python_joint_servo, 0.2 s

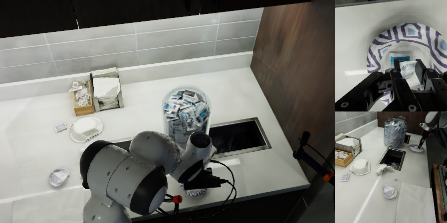R joints -43 -4 0 -155 10 156 -50, 316 -288 44, 9 -1 -100, 4 100 -1, 29. Camera -359 -95 1322, 63 -8 -77, -13 -99 0
arm.servo_j([-0.742, -0.064, -0.003, -2.701, 0.177, 2.724, -0.870])
arm.gripper.move(0.029)

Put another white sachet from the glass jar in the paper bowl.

arm.servo_j([-0.742, -0.064, -0.003, -2.701, 0.177, 2.724, -0.872])
arm.gripper.move(0.042)
